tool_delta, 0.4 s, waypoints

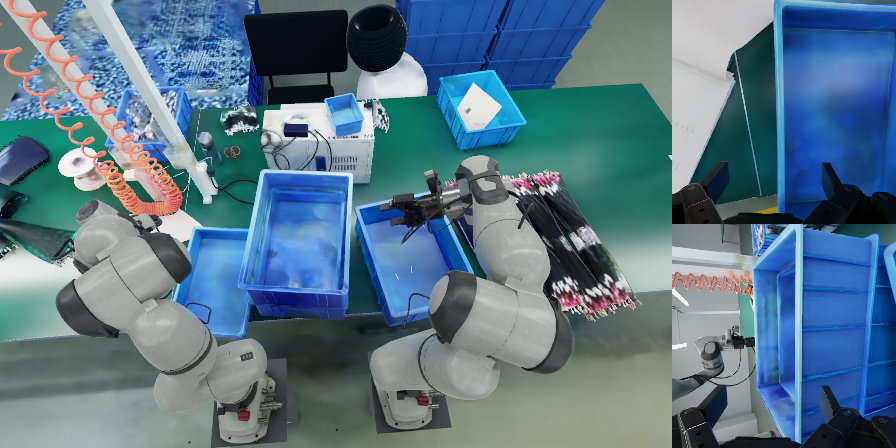R 136 928 547, -90 42 6, 42 91 -3, 88. L -623 1136 488, 15 99 0, 99 -15 -6, 88. Camera 1347, -1 87 49, 100 1 0

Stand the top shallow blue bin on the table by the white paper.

R500500500 L498504478505498500499
